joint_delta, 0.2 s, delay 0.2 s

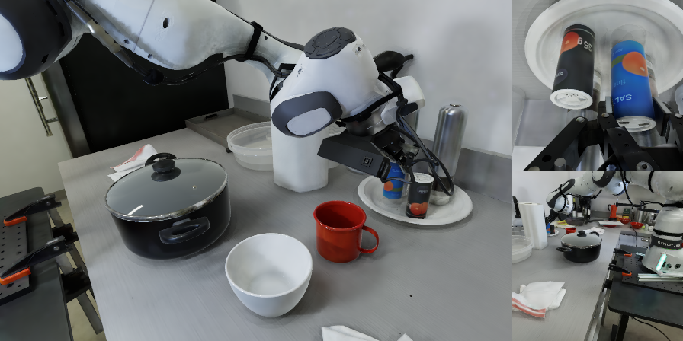R joints -33 73 13 -54 16 161 -44, 825 -372 99, 62 -3 -78, 4 100 -1, 41. Camera 262 -668 396, 50 74 -44, 80 -59 -9

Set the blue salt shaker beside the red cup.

R491462508440506516494460
